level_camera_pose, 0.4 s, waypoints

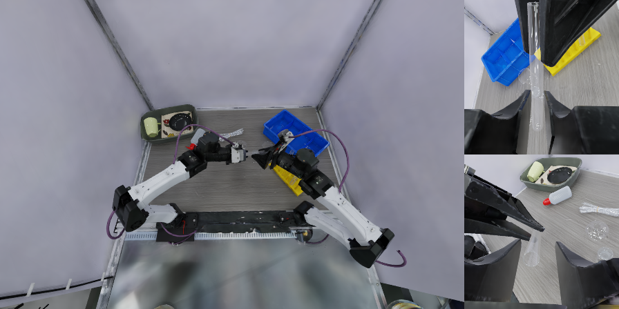R 89 650 376, -77 8 64, 62 33 71, 45. L 40 679 389, 94 28 17, 3 45 -89, 15. Camera 966, -2 87 50, 100 3 0
R522662344423508564562533571045 L510670347594528517503545411015

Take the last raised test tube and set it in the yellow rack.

R522660344424505565562532571045 L510670347594528517503545411000
